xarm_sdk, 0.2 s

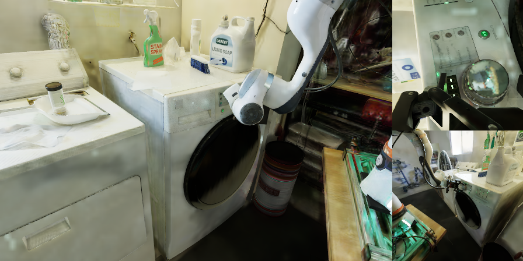R 544 -223 -70, 35 -90 -26, -3 27 -96, 87. Camera 322 719 291, 35 -80 -48, -90 -43 5
arm.set_servo_cartesian([543.5, -223.0, -69.7, -105.0, 4.0, -160.1])
arm.set_gripper_position(844)

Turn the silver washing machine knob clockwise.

arm.set_servo_cartesian([547.4, -225.1, -76.4, -106.6, 4.1, -159.7])
arm.set_gripper_position(812)
